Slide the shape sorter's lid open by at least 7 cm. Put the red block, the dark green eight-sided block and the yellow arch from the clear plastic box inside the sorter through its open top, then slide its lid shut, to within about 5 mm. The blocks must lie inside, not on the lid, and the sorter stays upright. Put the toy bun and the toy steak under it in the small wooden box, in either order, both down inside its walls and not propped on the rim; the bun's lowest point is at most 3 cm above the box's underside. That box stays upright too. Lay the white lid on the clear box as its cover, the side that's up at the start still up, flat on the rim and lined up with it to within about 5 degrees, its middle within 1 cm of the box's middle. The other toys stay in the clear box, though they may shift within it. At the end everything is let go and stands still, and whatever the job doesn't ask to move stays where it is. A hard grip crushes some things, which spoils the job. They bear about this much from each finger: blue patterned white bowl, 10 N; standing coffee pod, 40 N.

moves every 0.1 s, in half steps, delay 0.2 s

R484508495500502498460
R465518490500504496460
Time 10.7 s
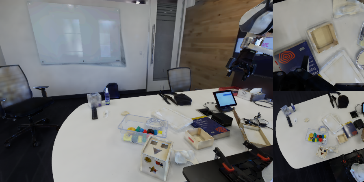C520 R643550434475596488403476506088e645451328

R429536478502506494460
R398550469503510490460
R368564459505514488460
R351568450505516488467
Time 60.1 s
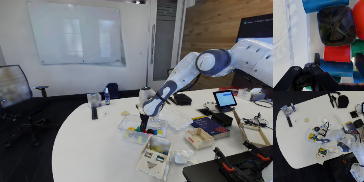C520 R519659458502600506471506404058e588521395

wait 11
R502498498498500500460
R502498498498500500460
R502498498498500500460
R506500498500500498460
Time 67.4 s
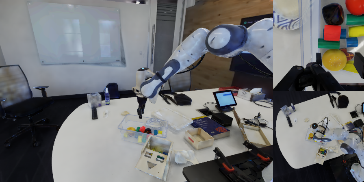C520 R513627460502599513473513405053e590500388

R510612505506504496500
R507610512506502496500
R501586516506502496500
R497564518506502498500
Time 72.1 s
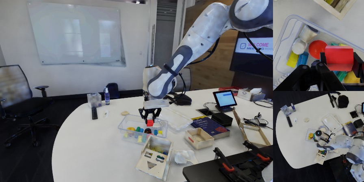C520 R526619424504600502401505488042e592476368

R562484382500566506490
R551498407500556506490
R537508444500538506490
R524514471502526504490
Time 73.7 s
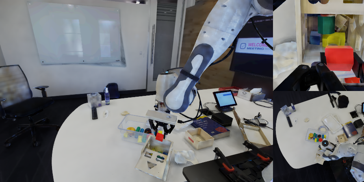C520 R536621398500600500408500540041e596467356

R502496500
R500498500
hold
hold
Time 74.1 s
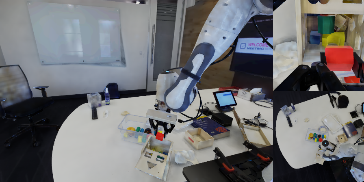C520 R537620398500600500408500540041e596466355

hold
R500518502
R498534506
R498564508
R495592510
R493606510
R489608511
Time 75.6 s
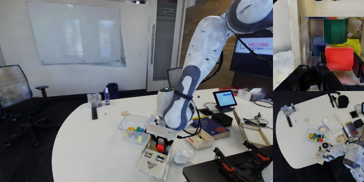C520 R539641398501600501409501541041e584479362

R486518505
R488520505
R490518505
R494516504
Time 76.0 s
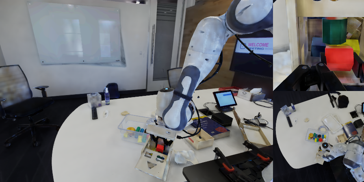C520 R538641398501600500409501541041e584479363

R496510502
R496504500
hold
R500496498
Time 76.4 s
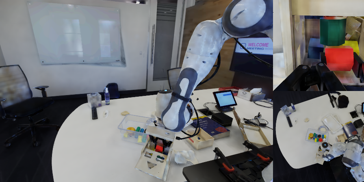C520 R537644399500600500408500540041e583481364

R502494498
R504494500
R504494500
R504494500
R504494500
R504496498
R504494498
R504494498
R504496498
R504496498
R504496498
R504496498
hold
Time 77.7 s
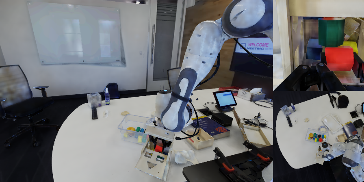C520 R537643399500600500408500540041e583482365

hold
hold
hold
hold
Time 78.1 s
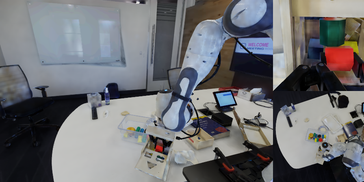C520 R537643399500600500408500540041e583481364

R504486498500500500514
R508470496500500500508
R508442496500500500508
R508420494
R505394490
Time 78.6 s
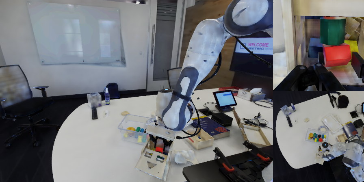C520 R537641399499600500408499540048e585479363

R503376484
R487396447
R473426413
R455464370
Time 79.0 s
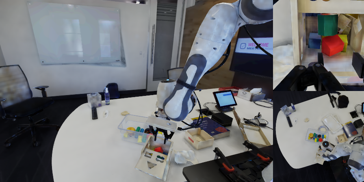C520 R537628399499600500408499540049e591471358

R442494347
R433510335
R429516336
R428518346
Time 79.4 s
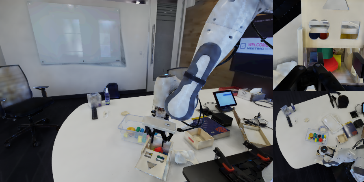C520 R529621380498600499408498539049e594465348

R426520356
R434550387502504496500
R441580415502504494500
R462600466502504494500
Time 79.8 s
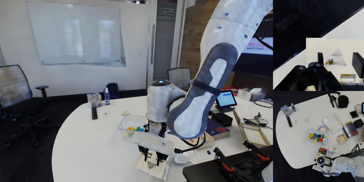C520 R520621354498600499408498539049e590466338

R476610505
R495588554
R509560586
R518536607
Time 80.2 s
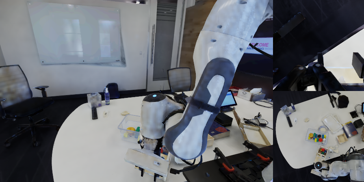C520 R517631347501600499408501539049e583472335

R522518615
R523514599
R522512579
R517512557
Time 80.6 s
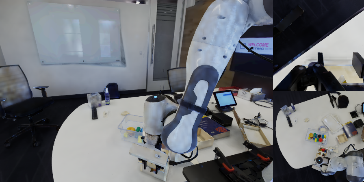C520 R521635361501600500409501541049e580475341

R512510543
R508510536
R508510532
R503510522
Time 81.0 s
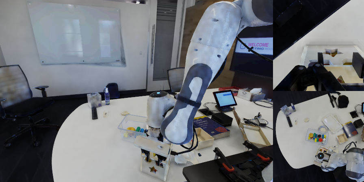C520 R525635370501600500409501542049e581475346

R499510514
R496508508
R496508506
R496508504
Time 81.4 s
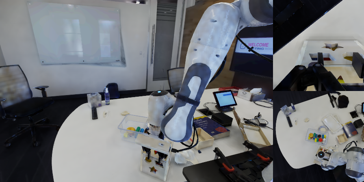C520 R526635373501600500409501542049e582475348

R496508504
R496508504
R496508504
R496508504
R498508502
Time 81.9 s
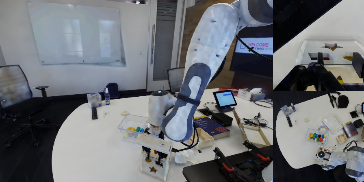C520 R526635373500600499409501541049e582475349

R498508502
R498506502
R496504502
R496502502
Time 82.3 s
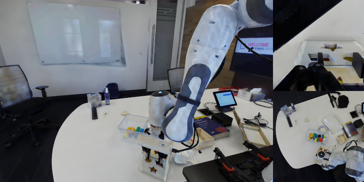C520 R526636373500600499408500540049e582476350

R496502502
hold
hold
hold
hold
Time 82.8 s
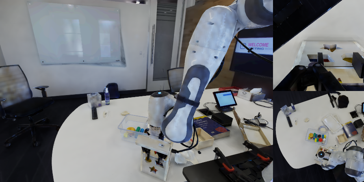C520 R525637373500600499408500540049e581476350

hold
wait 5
R500480494500500500533
R495464486500500500533
R497430486502498500530
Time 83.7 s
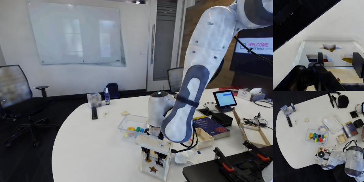C520 R525637373500600500408500540050e581476350

R499398486502494500521
R500390502504484500512
R503396520506476500500
R499428562508466500500
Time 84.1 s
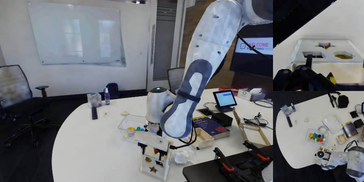C520 R522630374499600501408499539080e584473348

R493460597510458497500
R481484627512452497500
R468498650512446497500
R457508661514444497500
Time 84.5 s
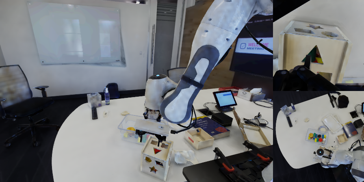C520 R520619384497600506403496524082e590468348

R449516663514442497500
R445520661514442497500
R441522659514440499500
R436520658512440499500
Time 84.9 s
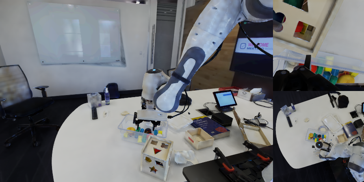C520 R516617409495599514400495498082e589472357

R432520658512440499500
R432524656512442499500
R432528654512442499500
R435554630510448499500
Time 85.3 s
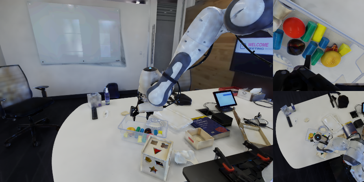C520 R509618435490597520405496470082e586481368

R440578605508452502500
R450594567506462502500
R456600540504470502500
R459580520502478504500
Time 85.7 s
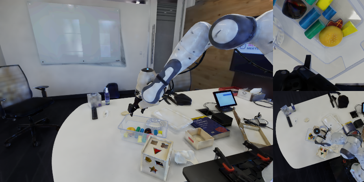C520 R504623455486596523414500448082e585493380

R462560510502482504500
R468532504502488506500
R474514501502490506500
R480506499500492506500
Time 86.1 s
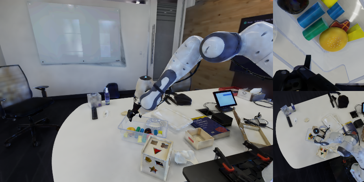C520 R501635459485596523419501441082e583504385

R482504497500494504500
R484504497500494504500
R486506495500494504500
R488506495498494504500
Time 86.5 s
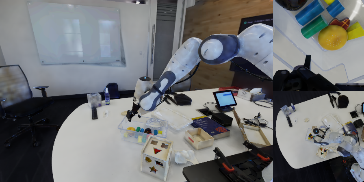C520 R500635460484596524420501440082e582506385

R492506496
R496504500
hold
hold
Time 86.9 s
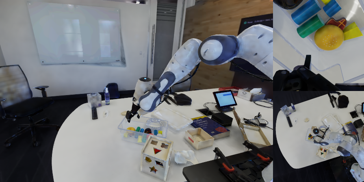C520 R498636459482596523422500438082e583506386

hold
hold
hold
hold
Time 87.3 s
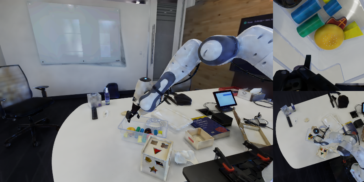C520 R498636459481596523422500437082e583507386

hold
R498516504502500498500
R492534508504498498500
R485566519508494496500
R475594527510492495500
